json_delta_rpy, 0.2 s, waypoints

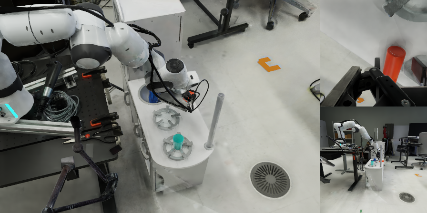R 706 82 61, 24 24 -94, -73 68 -1, 51. Camera 358 -840 1202, 15 62 -77, 97 -23 1

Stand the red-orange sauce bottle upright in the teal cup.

{"arm": {"position": {"x": -5.8, "y": 0.1, "z": -5.8}, "rotation": {"roll": 3.0, "pitch": 2.0, "yaw": -4.8}}}
